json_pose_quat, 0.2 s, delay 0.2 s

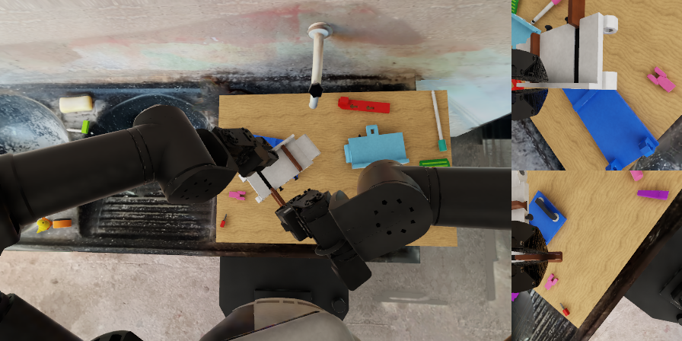R 282 -12 188, 10 24 -97, -59 80 14, 7. L 413 23 172, 19 -33 -93, 80 60 -5, 6. Camera 281 -5 890, 12 9 -99, 1 -100 -9
{"right": {"position": [0.282, -0.012, 0.188], "rotation": [0.083, -0.303, 0.944, 0.101], "gripper": 0.007}, "left": {"position": [0.413, 0.023, 0.172], "rotation": [0.161, 0.435, 0.879, -0.107], "gripper": 0.006}}

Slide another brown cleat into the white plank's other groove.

{"right": {"position": [0.301, 0.002, 0.186], "rotation": [0.082, -0.303, 0.944, 0.100], "gripper": 0.000}, "left": {"gripper": 0.000}}
